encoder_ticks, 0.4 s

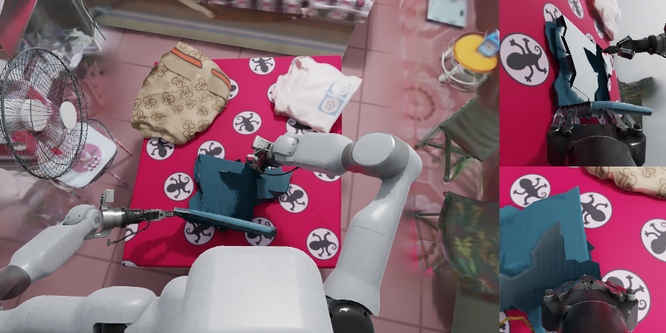R joints -144 -68 67 85 89 -16 -12, 496 -31 64, 11 37 -92, 94 -33 -2, 0. L joints 46 -9 32 -94 -96 28 44, 307 235 114, 18 -85 -50, -17 -52 83, 47. Camera 79 -30 1277, 33 1 -94, 1 -100 0
415,1271,2807,3018,3059,1864,1906,0,2567,1943,2407,984,956,2369,2547,47

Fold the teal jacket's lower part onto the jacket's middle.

413,1268,2805,3017,3060,1859,1905,0,2562,1974,2387,895,709,2414,2292,41
